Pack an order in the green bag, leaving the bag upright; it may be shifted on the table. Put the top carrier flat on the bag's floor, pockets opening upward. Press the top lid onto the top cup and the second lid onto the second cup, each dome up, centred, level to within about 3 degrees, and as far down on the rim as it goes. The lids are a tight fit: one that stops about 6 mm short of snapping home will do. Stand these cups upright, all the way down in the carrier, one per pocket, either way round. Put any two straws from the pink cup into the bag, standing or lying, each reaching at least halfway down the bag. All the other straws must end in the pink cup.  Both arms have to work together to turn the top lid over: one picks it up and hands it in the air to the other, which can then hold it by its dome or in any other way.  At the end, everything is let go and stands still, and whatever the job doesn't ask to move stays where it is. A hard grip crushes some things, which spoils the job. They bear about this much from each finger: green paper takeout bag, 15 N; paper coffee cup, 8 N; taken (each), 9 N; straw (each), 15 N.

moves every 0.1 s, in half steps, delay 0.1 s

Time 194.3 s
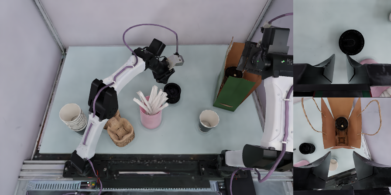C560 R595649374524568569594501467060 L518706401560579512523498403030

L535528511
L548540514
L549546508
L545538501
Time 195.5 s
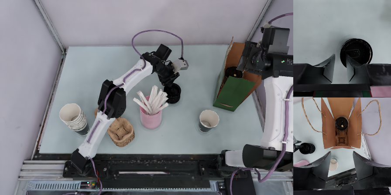C560 R595649374524568569594501467060 L525718404559580510522496402030

L508504502505498497500
L508496502507498497500
L505496497
L504496493502498500495
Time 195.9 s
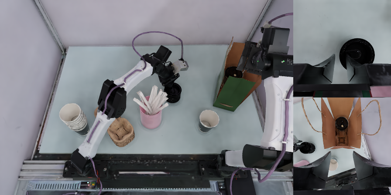C560 R595649374524568569594501467060 L526720405560579511522497402030

L502498490502498502495
L500498490500498502494
L498498491500498502494
L500498492499498504494
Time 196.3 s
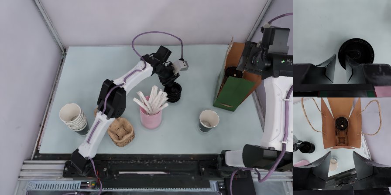C560 R595649374524568569594501467060 L526720405561578512522498402024

L499498494499498504494
L497498495499498504494
L496498497500498502494
L496500497500500502494
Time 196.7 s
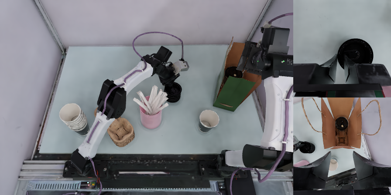C560 R595649374524568569594501467060 L526720405560579512523498403016

L496498497500500502494
L496498497500500502495
L498498498498500500495
hold
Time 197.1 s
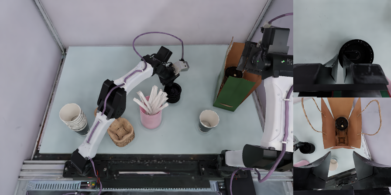C560 R595649374524568569594501467060 L526720404560579512523498403011

hold
L498498500500500500507
hold
L500500502
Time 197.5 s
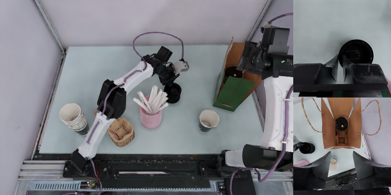C560 R595649374524568569594501467060 L526720404560579512523498403011

L500500502
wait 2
L496470499
L492440498
L465412493499498496500
L442390495502494488500
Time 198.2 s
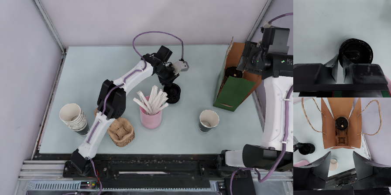C560 R595649374524568569594501467060 L525717403558581510523496403011

L455398501499484475500
L477398516495474462500
L518404532494470450500
L547424532491470443500
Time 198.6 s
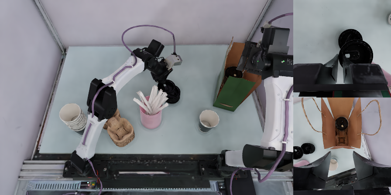C560 R595649374524568569594501467060 L516706401561579513531491405011

L558434528485470440500
L558426528486470438500
L555402531487472434500
L551384532489474433500
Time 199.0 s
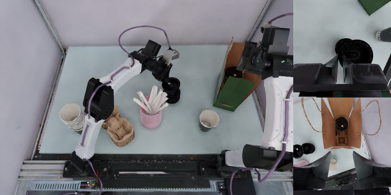C560 R595649374524568569594501467060 L521704401571568515543474414011

L548374528489476431500
L542374523487478432500
L536374513485484432500
L531370508483488431500
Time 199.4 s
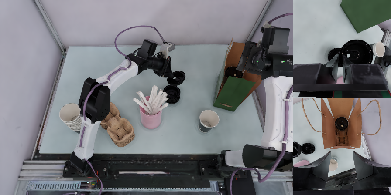C560 R595649374524568569594501467060 L526696402583552520547454425011

L522368500483492431500
L515364495481496431500
L509358485481500433500
L504356480481502433500
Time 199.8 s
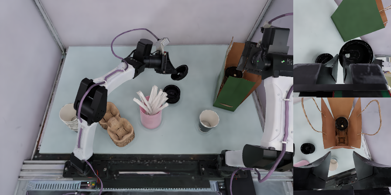C560 R595649374524568569594501467060 L529687400592534521539432438011

L494356468480508435500
L486358458480512437500
L476360446479518439500
L467362438481520441500
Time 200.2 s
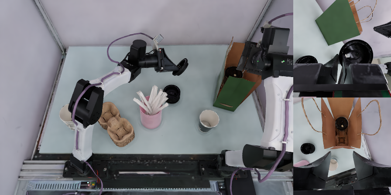C560 R595649374524568569594501467060 L529675395597515517521415452011

L457368426480526445500
L449372419480528447500
L452388425486528456500
L456406436494524466500
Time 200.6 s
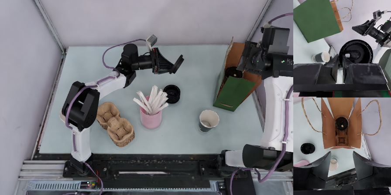C560 R595649374524568569594501467060 L525663386600496509499405469011

L463422450501518474500
L467440461504514480500
L472452468505510483500
L474458475507508485500
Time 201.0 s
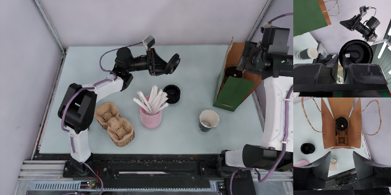C560 R595649374524568569594501467060 L521656379599486501487404477011

L476462479507506487500
L476462479509506487500
L475462481509506487500
L477464483511504488500
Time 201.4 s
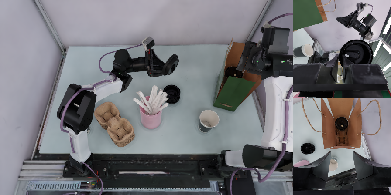C560 R595649374524568569594501467060 L520654376599484497483403481011

L482470488512502490500
L483474493512500490500
L485476495514500491500
L487476495514498491500
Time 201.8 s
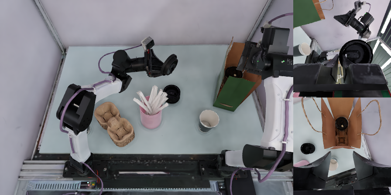C560 R595649374524568569594501467060 L519652375598482496482403482011

L487478495514498493500
L488482498511498494500
L492484498509498496500
L496490497507500497500
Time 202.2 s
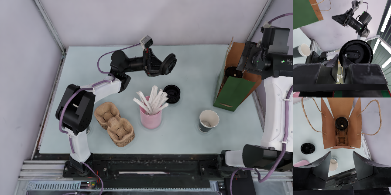C560 R595649374524568569594501467060 L518651375598480496479404479011

hold
hold
hold
hold
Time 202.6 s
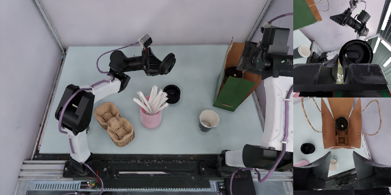C560 R595649374524568569594501467060 L517649374598479495478405476011

R478484500510488500500
R453468501522476502500
R433454501532466502500
R418440502540458502500
R418442514545456501500
R417450526545454501500
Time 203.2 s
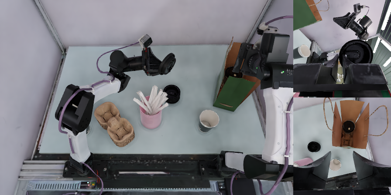C560 R586644372514559580598506479060 L517649374598479495478405476011

R417460539543454500500
R415460546543454500500
R413460548547454499509
R411458546549454499509
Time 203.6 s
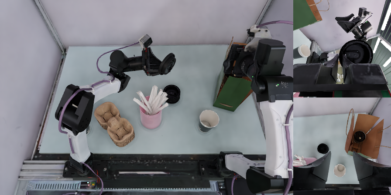C560 R575641375496544590600509500060 L517650374598479495478405477011

R410456541551454500507
R409448539553454500500
R408448535555454499500
R408452531555456499500
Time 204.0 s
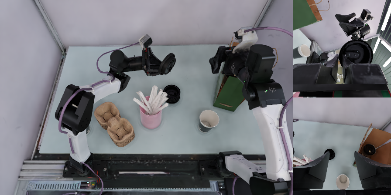C560 R563640380477527593597508522068 L517650374598479495479405477011

R407454525555456499500
R408452521555456499500
R409452506557456499500
R409452494559456499500
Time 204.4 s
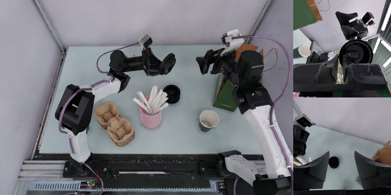C560 R551639384458509590591503542068 L517650374598479495479405477011

R412458479559456501500
R415458465559458501500
R422456450561458502500
R424458440561460502500
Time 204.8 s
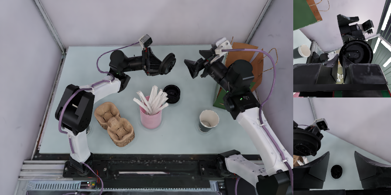C560 R538640382441492580581493559068 L517649374598479495479405477011

R434462434559462501515
R444466434555466501515
R455470440549472501511
R466474446542478502500
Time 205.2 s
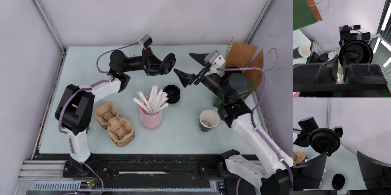C560 R529639374428475565569480570082 L517649374598479495479405477011

R472478454535482501500
R479484461528486502500
R484486466524488501500
R485492471520490500500
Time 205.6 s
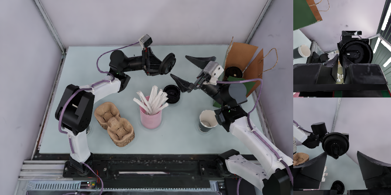C560 R525637368423466554563471572083 L517649374598479495479405477011

R485498475516490499500
R485500475515490499500
R484502477515490499500
R489502482511494498500
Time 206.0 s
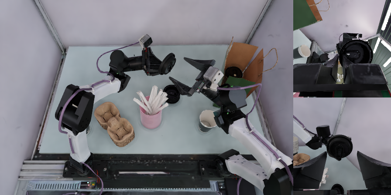C560 R524636365421462548561466572083 L517649374598479495479405477011

R492500488509496498500
R493500493506498499500
R495502495
R495504497
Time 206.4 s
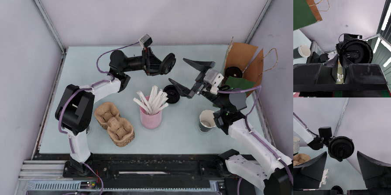C560 R523635363420460546559464572083 L517649374598479495479405477011

R494508499
R494508499
R496506501
R498504502
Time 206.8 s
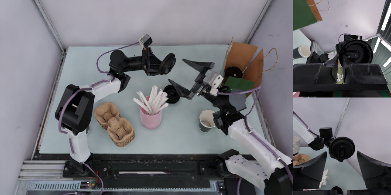C560 R522636363420460545559463572083 L517649374598479495479405477011

R500504502
R499504504
R500504502
hold
hold
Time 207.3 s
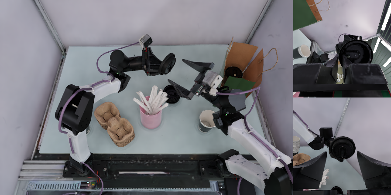C560 R522636363420460545559463572083 L517649374598479495479405477011

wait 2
R496504507
R495506513
R493506517500498500500
R493506517
R493498513
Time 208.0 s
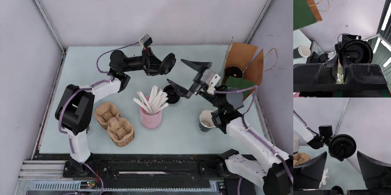C560 R521638365420461545558463572083 L517649374598479495479405477011

R496494511
R496490507
R500486502
R500484498
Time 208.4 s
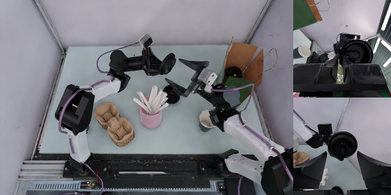C560 R520640367419462545558463573083 L517649374598479495479405477011

R501482496
R500484498
R500484498
R500486498
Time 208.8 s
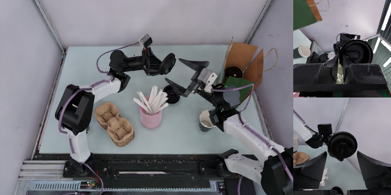C560 R520640367419461545558463573083 L517649374598479495479405477011

R500486498
R500488498
R500488498
R500492500
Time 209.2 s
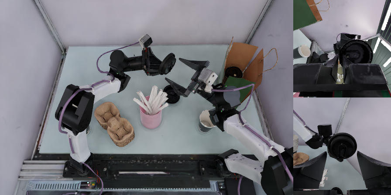C560 R520639367419461544558463572083 L517649374598479495479405477011

R500496500
hold
hold
hold
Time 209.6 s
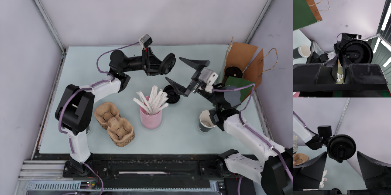C560 R520638367420460544558462572083 L517649374598479495479405477011

R498500502
R495500505
R492500509
R488502510
R490504508
R495500505
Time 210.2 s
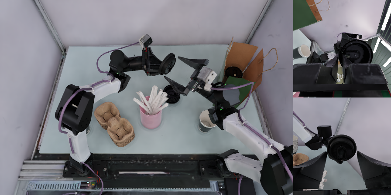C560 R519638368419461544557463573083 L517649374598479495479405477011

R500498502502502502495
R502496502502502502495
R502498502502502502494
R502500502500502500494
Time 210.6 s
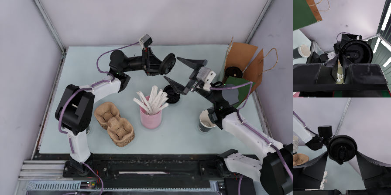C560 R518638368419460543557462573078 L517649374598479495479405477011

R501502504498502500495
R502502502498502500495
R502502502
R502502502
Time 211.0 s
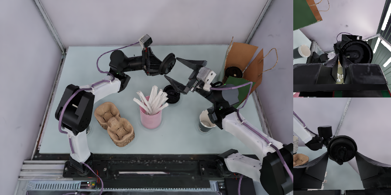C560 R518638368419460543557462573072 L517649374598479495479405477011

R500502502
hold
hold
hold
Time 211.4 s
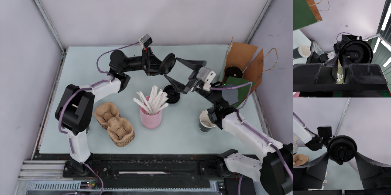C560 R518638368419460543558463573071 L517650374598479495479405477011

hold
R497498504
R493498507
R488496510
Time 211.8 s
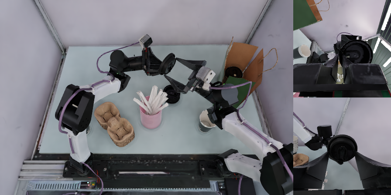C560 R518638368419461544558463573071 L517650374598479495479405477011

R490498510
R492502509
R499502506502500500495
R499504506502500500495
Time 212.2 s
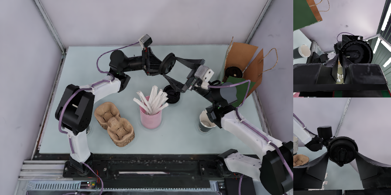C560 R517638369419461544557463573071 L517650375598479495479405477011

R499504506502500500495
R499504506502500500507
R499502504
hold
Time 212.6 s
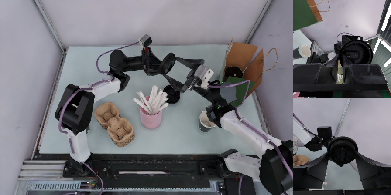C560 R517638369419460543557463573070 L517650375598479496479405477011

hold
hold
hold
hold
L500498498500500498514
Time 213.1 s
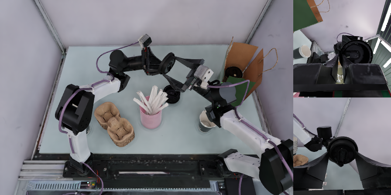C560 R517638369419460543558463573070 L517650375598479496479405477011

L500498498500500498511
L500498498500500500509
hold
hold
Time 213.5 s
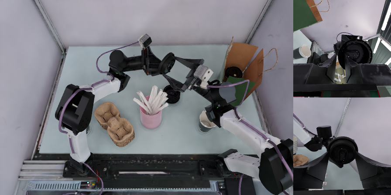C560 R517638370419460543558463573070 L517649375598479496478405476022

hold
L490500508
L483500513
L478500518
L476500520
L475500524
L474502528
